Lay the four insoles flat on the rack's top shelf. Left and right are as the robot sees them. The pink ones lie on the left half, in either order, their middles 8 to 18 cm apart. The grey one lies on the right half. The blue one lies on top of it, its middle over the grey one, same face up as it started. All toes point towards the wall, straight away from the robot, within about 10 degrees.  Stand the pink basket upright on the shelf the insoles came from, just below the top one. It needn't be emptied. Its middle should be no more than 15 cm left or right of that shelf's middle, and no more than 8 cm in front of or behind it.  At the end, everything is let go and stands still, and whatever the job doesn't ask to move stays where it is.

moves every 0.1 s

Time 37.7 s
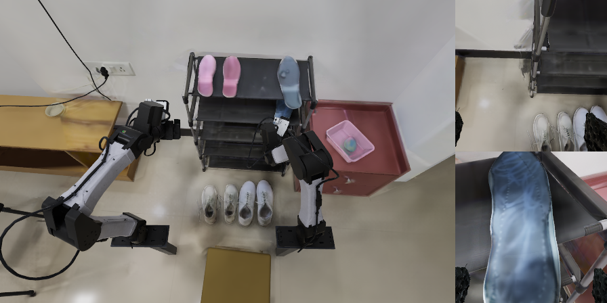C562 R554735405535542583591504459090 L438685376507571570600498493090

R496521510498497501500
R496515509499497501500
R495509510500497502500
R495509510500497502500
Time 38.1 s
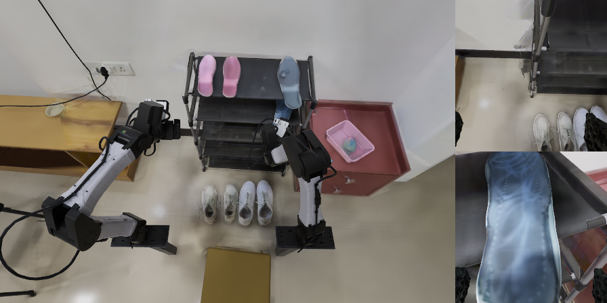C562 R554737405536543583591503459090 L438685376507571570600498493090

R495509510500497502500
R495509509500497502500
R496509507499497501500
R497506503
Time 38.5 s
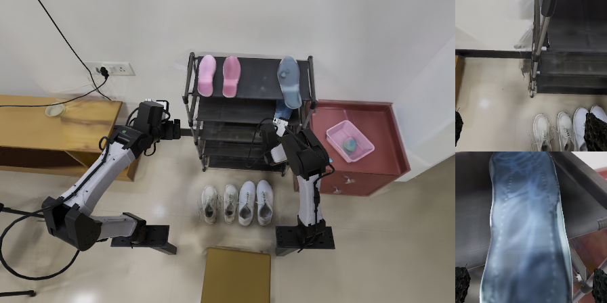C562 R553739407533544583592504461090 L438685376507571570600498493090

R498502502
hold
hold
hold
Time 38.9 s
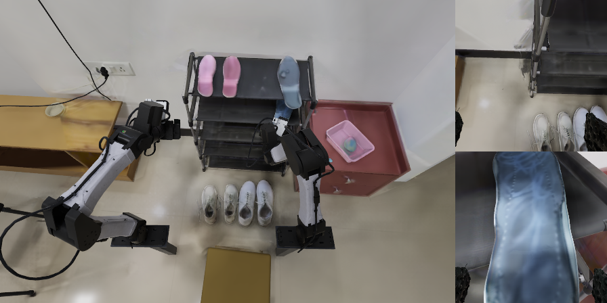C562 R553739408532544584592504462090 L438685376507571570600498493090

hold
hold
R501502500500501500460
R501503500500501500460
R501502500500501500478
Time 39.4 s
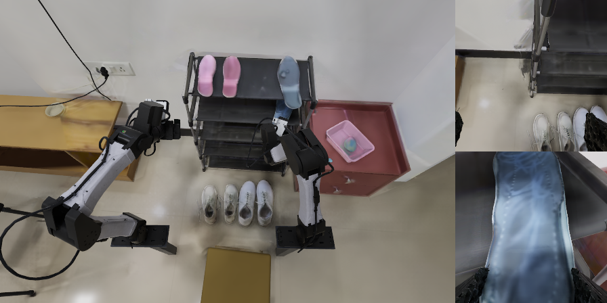C562 R553740408532544584592504462059 L438685376507571570600498493090

R501501499500501500490
R501501498500501500490
R501501498500501500491
R500495497499500500490
R499489495498500499490
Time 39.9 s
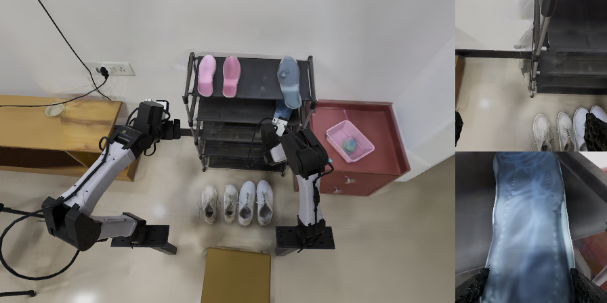C562 R553740408532544584592505462058 L438685376507571570600498493090

R495480489498498500490
R491471483499497500490
R490468478500496500490
R488471475501495500490
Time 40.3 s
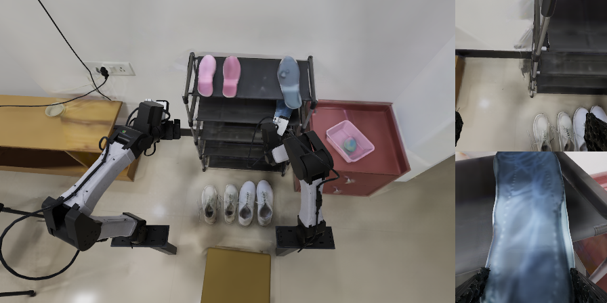C562 R552734405531543585593505464057 L438685376507571570600498493090

R490482480500496500490
R495491485
R498494490
R498493491
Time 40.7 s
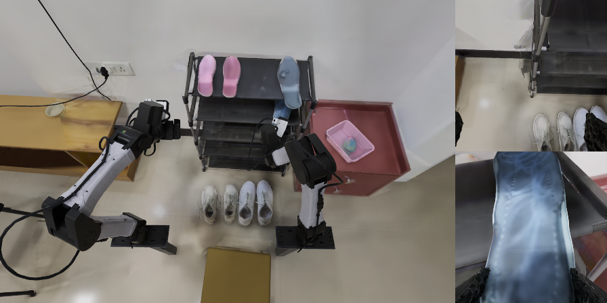C562 R550732403529543585594505465057 L438685376507571570600498493090

R498493492
R498492492
R497492494
R497494497
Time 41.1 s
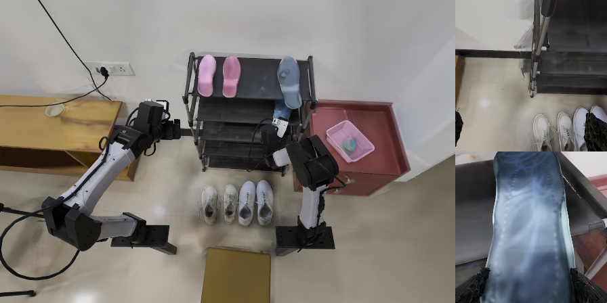C562 R550730401529543585594505466057 L438685376507571570600498493090

R498498498
R500502498
R500502499
hold
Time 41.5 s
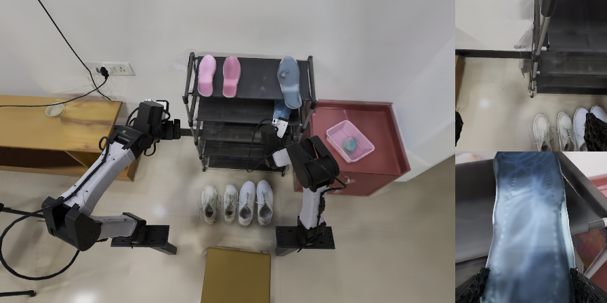C562 R550730401529544585594504466057 L438685376507571570600498493090

hold
hold
R499504488495497500490
R499509475489495499490
R502505452484492499490
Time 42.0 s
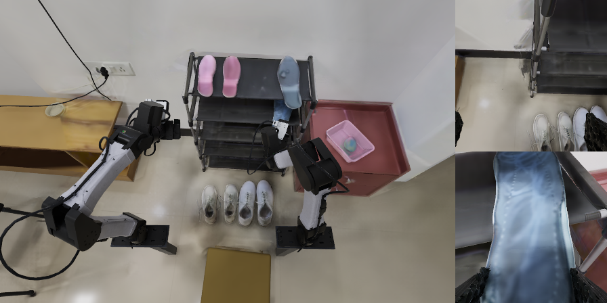C562 R550731398527547584595503468057 L438685376507571570600498493090

R505500438481491499490
R508494425480491499490
R509493420479491498490
R510493417479490498490
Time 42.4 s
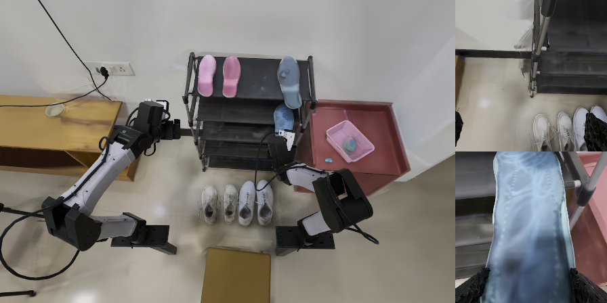C562 R552723374518559579598500478057 L438685376507571570600498493090

R512495415478491497490
R514494417479492496490
R515494419480494496490
R520490424484498495490
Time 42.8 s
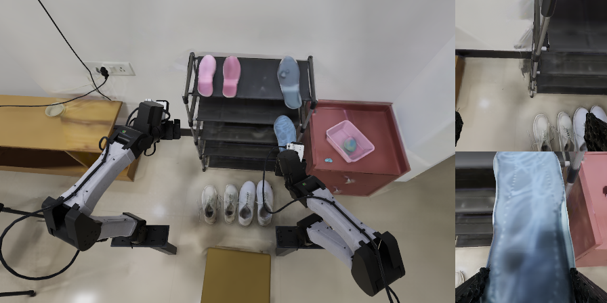C562 R554713352509565575599500488057 L438685376507571570600498493090

R525484429487502494490
R529466440496508495490
R534447451506513495490
R499430467513495500490
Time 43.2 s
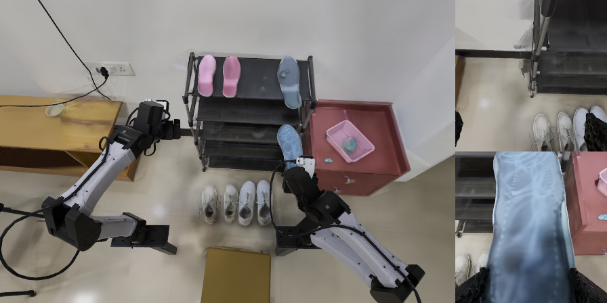C562 R556703336505565576600501492057 L438685376507571570600498493090

R464420480518477503490
R461425504519478505490
R476433524519490508490
R502454551516506505490
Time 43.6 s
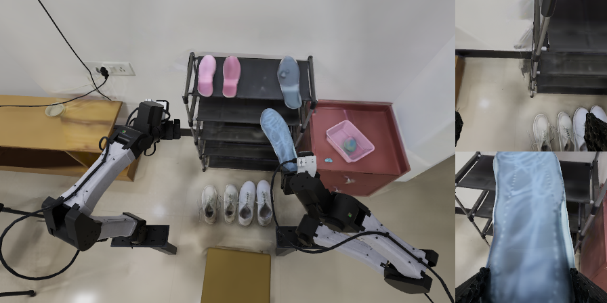C562 R547680334485550586599508513057 L438685376507571570600498493090

R507464564515509504490
R507476576513508502490
R501487581510505500490
R497496583507502499490
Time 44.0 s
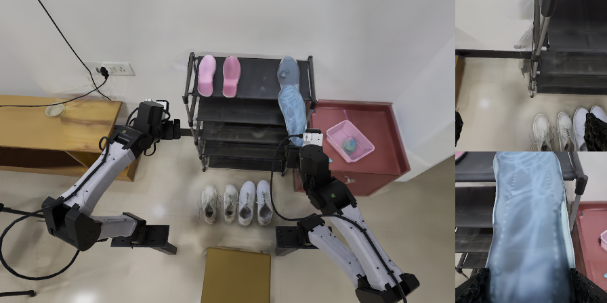C562 R554678355501545589600506496057 L438685376507571570600498493090

R497496584507501500490
R499493583508502501490
R500487583509502502490
R500477585512502503490
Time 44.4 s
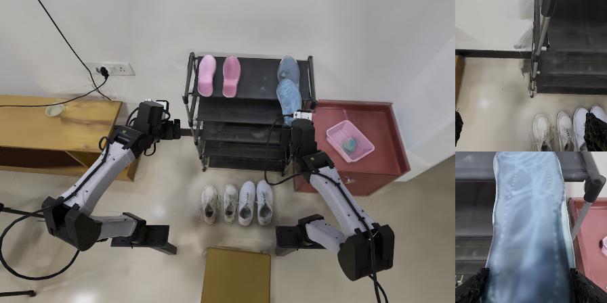C562 R555687377507551586600501491057 L438685376507571570600498493090

R501475587513503503490
R501481582511503502490
R502488577510502502490
R503494562509501502490
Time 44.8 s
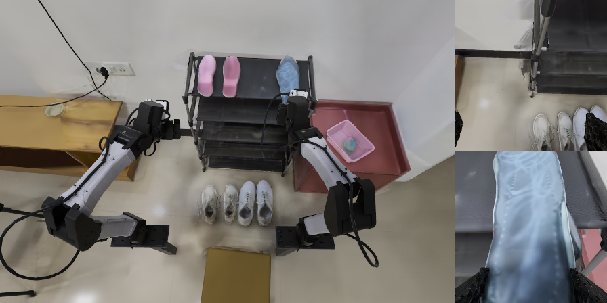C562 R555687400509549587599502488057 L438685376507571570600498493090

R505498549508501502490
R505501536506501501490
R505502531505501501490
R504500524504500501490
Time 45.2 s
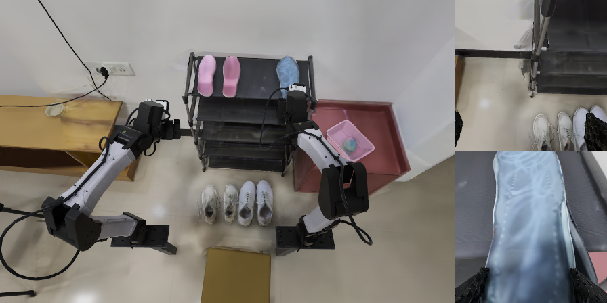C562 R556690407510548587599502487057 L438685376507571570600498493090

R504499519504500501490
R503498515503500501490
R502498515503500501490
R503498515503501501490
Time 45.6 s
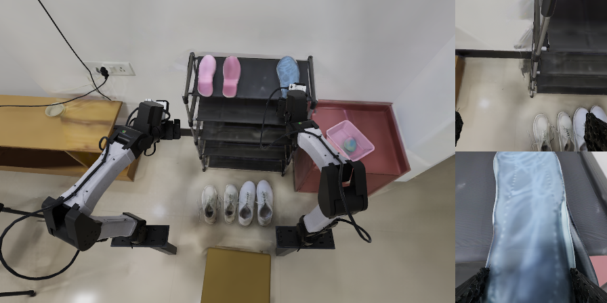C562 R556690408510547588599502488057 L438685376507571570600498493090

R503498515503500501490
R502498512503500501534
R501498507502500501534
R500497504501500500520
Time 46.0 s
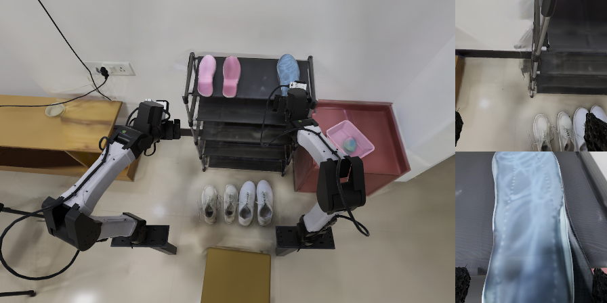C562 R557690411510546588599503487089 L438685376507571570600498493090

R499497502
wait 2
R500503499
R500502499
R500502499
R500502499
R500502499
R500502499
R500502499
R500502499
R500502499
R500502499
R500502499
R500502499
R500502499
R500502499
R500502499
R500502499
R500502499
R500502499
R500502499
R500502499
hold
R498500491497500501500
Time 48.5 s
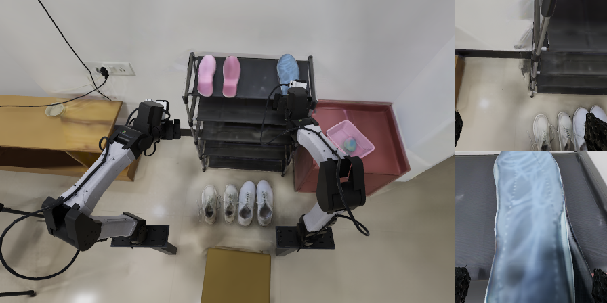C562 R557690412510545589599503487089 L438685376507571570600498493090

R496499482494500502500
R494494466494499505500
R492486452495497509500
R499490435493495514500
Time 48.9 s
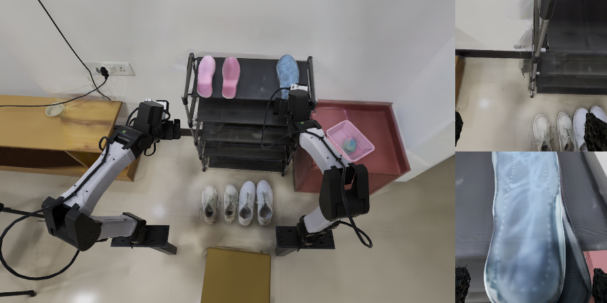C562 R557689403507551586599505489089 L438685376507571570600498493090

R506499428492494517500
R527511437490497519500
R546520448488500520500
R559526461486504520500
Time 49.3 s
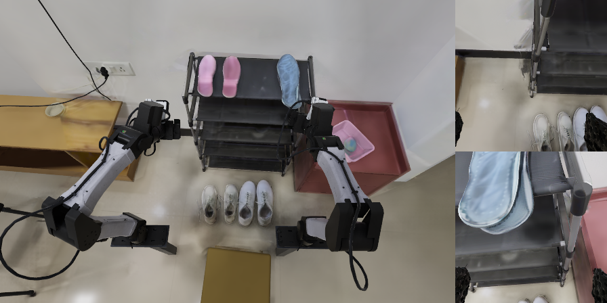C562 R570691386501558581597519485089 L438685376507571570600498493090

R559530466485504520500
R558529470486505519500
R558531474486506518500
R560532481485507518500
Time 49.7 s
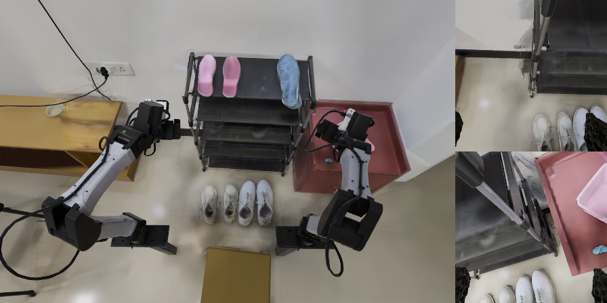C562 R596702377501571570588532466089 L438685376507571570600498493090

R561528486487508517500
R560529490487509516491
R558533492486510515491
R554539494484511515487
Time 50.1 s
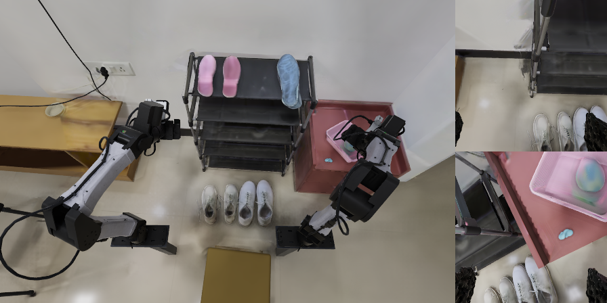C562 R620714374500582558576538447079 L438685376507571570600498493090

R553542495484513515491
R549546495482514515486
R548548494480515515490
R549549495480516514485
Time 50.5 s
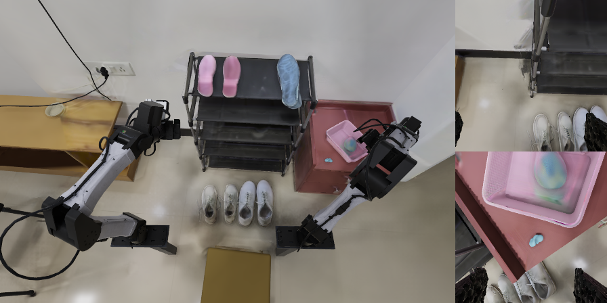C562 R640729377496590544564537432062 L438685376507571570600498493090

R549550495480516513490
R546544497483515510488
R542539499486514507492
R530528499490511505493
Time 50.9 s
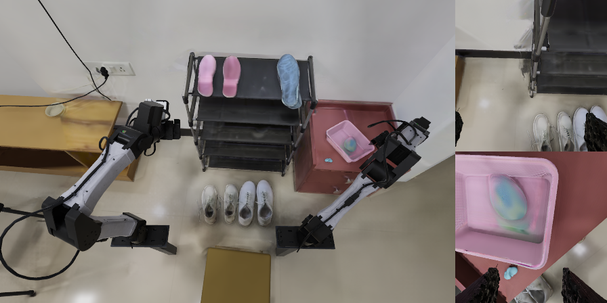C562 R658742381497594535553531421047 L438685376507571570600498493090

R522520499493508504500
R508512494494506504500
R501507491495504504500
R495506488494504505500
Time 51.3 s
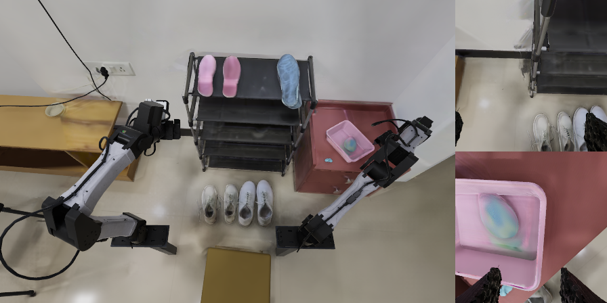C562 R663745383498594533551530419045 L438685376507571570600498493090

R495506489495503505500
R496506490496503504500
R496507490496503504500
R496507491496503504500
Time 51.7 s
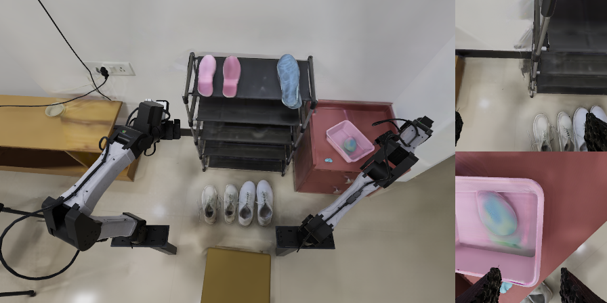C562 R663745382497595532549529418045 L438685376507571570600498493090

R497507493497502503500
R498504496498501502500
hold
R501497501
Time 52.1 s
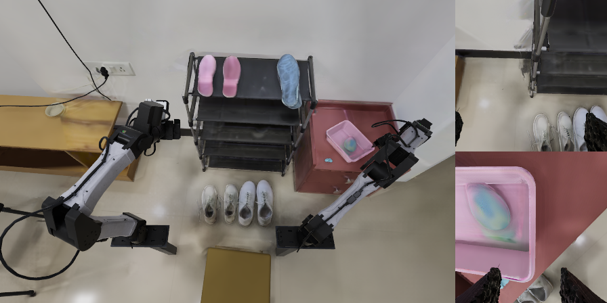C562 R662747380495596529547528416045 L438685376507571570600498493090

R501497502
R501498501
R501498501
R500498501
R501498501
R500498501
R501498501
R501498501
R501498501
R500498501
R500498501
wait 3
R503505509503500497500
R506512517505500494500
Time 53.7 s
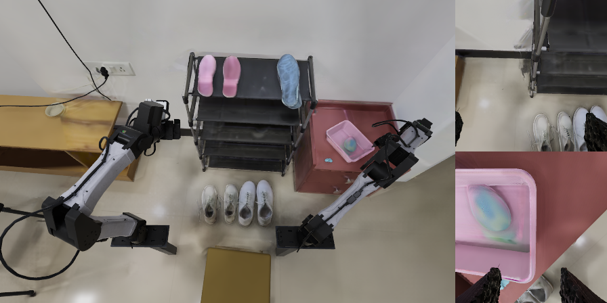C562 R662747381496595530548528417045 L438685376507571570600498493090

R498528515504500496500
R490542509501500499500
R484546508499499501500
R486544510499499501500
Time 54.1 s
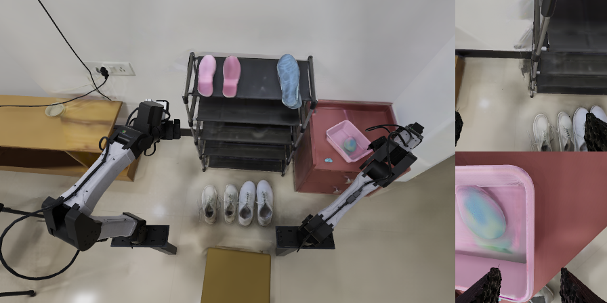C562 R661756382497595531548528417045 L438685376507571570600498493090

R490542511
R492542508
R491539505498500502500
R491535504498500502500
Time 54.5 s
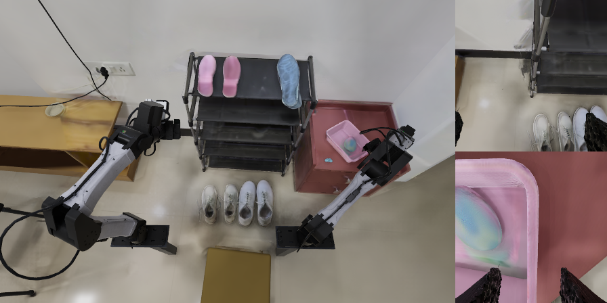C562 R659763384496595530548528417045 L438685376507571570600498493090

R492526503
R494518504
R496512504
R496512503
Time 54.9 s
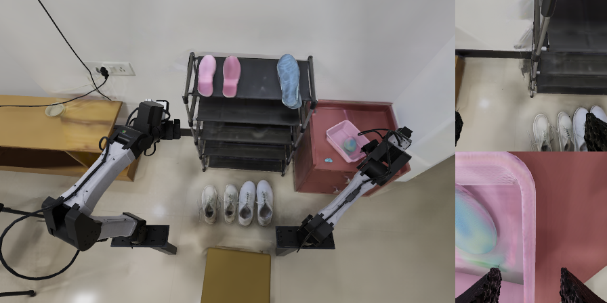C562 R659767384495595530548528417045 L438685376507571570600498493090

R495512503
R495512502
R496509501
R498505499
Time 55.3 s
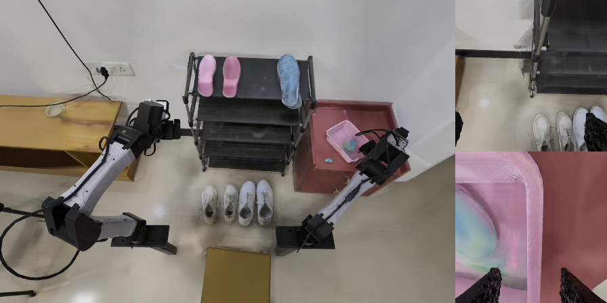C562 R657770385495595529548528417045 L438685376507571570600498493090

hold
hold
hold
hold
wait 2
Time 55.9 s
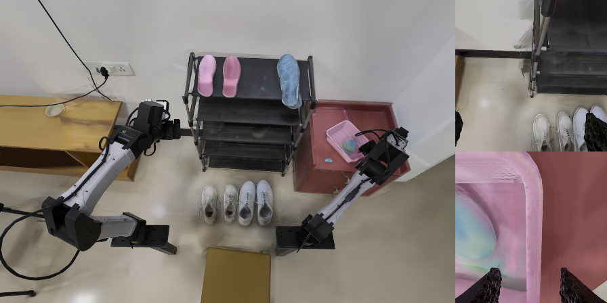C562 R657770385495595529548528417045 L438685376507571570600498493090

hold
hold
hold
hold
R500499500500500500460
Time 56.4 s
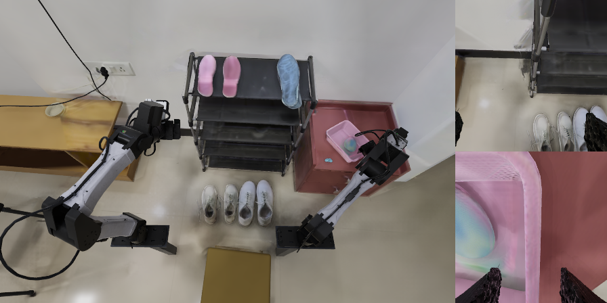C562 R657770385495596529548528417045 L438685376507571570600498493090

R500500501500500500460
R500500501500499500478
R500500500500500500495
R500500500500500500495
